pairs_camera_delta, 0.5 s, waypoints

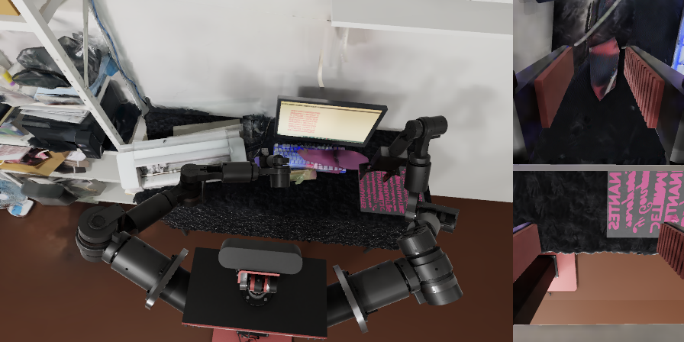R 471 33 1277, -3 45 89, 100 9 -2, 86. L 12 -45 1459, -21 -2 98, 98 -7 21, 41. Camera 1352, 2 -46 -89

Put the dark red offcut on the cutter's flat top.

L: position x=-2 y=+10 z=+27 rotation rx=+0.1 ry=+0.0 rz=+0.0 grip=+1
